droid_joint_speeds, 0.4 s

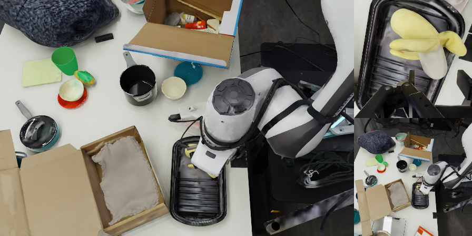R joints 17 1 15 -149 -2 151 -74, 375 234 85, 0 0 -100, -95 -31 0, 59. Camera 438 498 854, 6 -46 -89, -100 -7 -3

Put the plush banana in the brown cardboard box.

[0.01, 0.23, -0.05, 0.01, -0.14, 0.22, 0.10, 0.33]
